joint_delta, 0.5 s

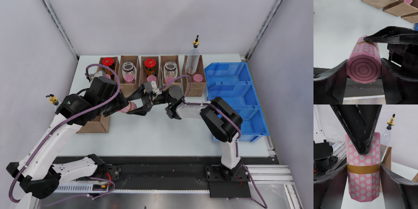R joints 45 114 65 76 -60 13, 232 145 258, -31 93 22, 94 27 19, 56. L joints -37 63 81 -68 -17 -55, 218 173 293, 67 -14 -73, 26 -88 40, 55. Camera -170 7 951, 51 2 -86, 1 -100 -2

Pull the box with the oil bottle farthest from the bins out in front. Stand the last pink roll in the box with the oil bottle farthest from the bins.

R500500498499500497488 L501496488515498496489
